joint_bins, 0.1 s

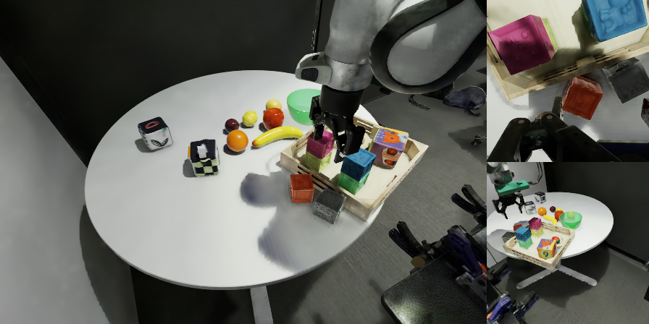R joints -13 13 35 -136 -13 148 -51, 467 208 157, 0 2 -100, -100 10 0, 80. Camera 163 535 554, 65 -26 -71, -44 -90 -8

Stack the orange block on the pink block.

135 134 124 134 124 128 145 232
